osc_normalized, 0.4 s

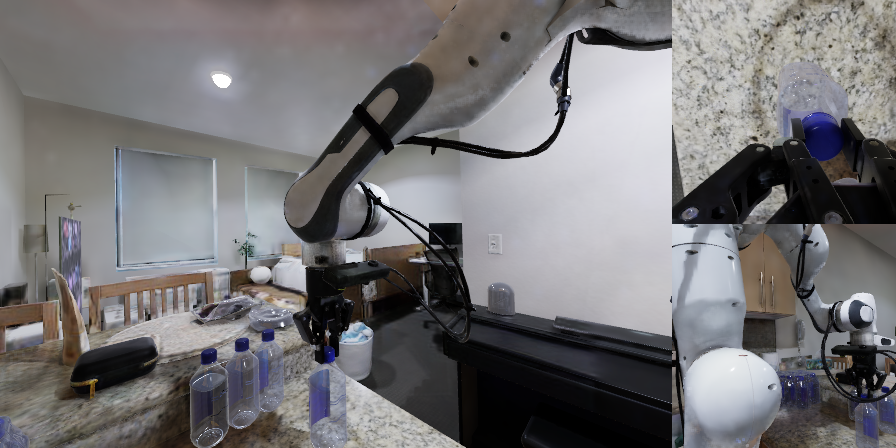R 471 -2 191, -2 0 -100, 5 100 0, 32. Camera 109 326 435, 71 -70 1, -70 -71 -2

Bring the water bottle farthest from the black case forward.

[-0.030, 0.010, -0.036, 0.000, 0.000, 0.000, 0.28]
